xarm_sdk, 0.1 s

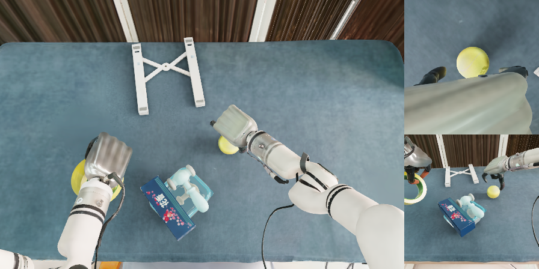R 551 -132 79, 1 0 -100, 77 63 0, 85, tips 3 86 132, -1 155 139, -16 90 98, -25 93 73, -49 92 72. L 447 170 178, 21 36 -91, 95 -30 10, 15, tips -25 93 112, -15 112 150, 4 76 101, 21 83 94, 39 86 86. Camera 224 -33 866, 40 -2 -92, -3 -100 1
right.set_servo_cartesian([551.5, -132.2, 79.4, 179.9, 0.4, 129.3])
right.set_gripper_position(757)
right.move_thumb(3.3, 86.1, 132.2)
right.move_index(-0.6, 155.0, 139.1)
right.move_middle(-15.8, 89.9, 98.2)
right.move_ring(-24.7, 93.4, 72.8)
right.move_little(-48.5, 91.8, 72.1)
left.set_servo_cartesian([447.1, 170.3, 178.4, 173.6, -23.9, 74.8])
left.set_gripper_position(131)
left.move_thumb(-24.6, 93.3, 111.9)
left.move_index(-14.9, 111.8, 150.3)
left.move_middle(4.0, 76.2, 100.5)
left.move_ring(21.1, 83.2, 94.4)
left.move_little(38.7, 86.1, 86.1)

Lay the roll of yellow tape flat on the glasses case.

right.set_servo_cartesian([551.4, -132.1, 79.3, 180.0, 0.4, 129.3])
right.set_gripper_position(816)
right.move_thumb(3.3, 86.7, 131.8)
right.move_index(-0.8, 154.3, 139.2)
left.set_servo_cartesian([442.3, 148.6, 187.0, 176.5, -14.8, 72.5])
left.set_gripper_position(0)
left.move_thumb(-24.6, 93.1, 112.2)
left.move_index(-14.8, 111.3, 150.1)
